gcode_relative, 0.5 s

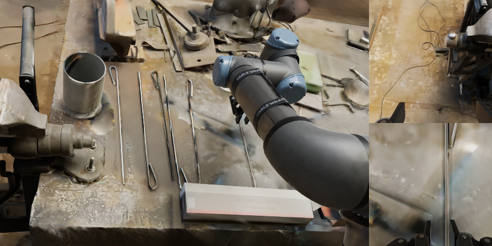R 722 -525 47, 1 0 -100, -10 -99 0, 27. L 368 376 381, 48 2 -87, 2 -100 -2, 88. Camera -4 5 881, 62 -30 -73, -19 -96 23

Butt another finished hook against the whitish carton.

T1 G91 G1 X11.7 Y131.5 Z-0.2 A0.2 B0.5 C1.2 S26.4
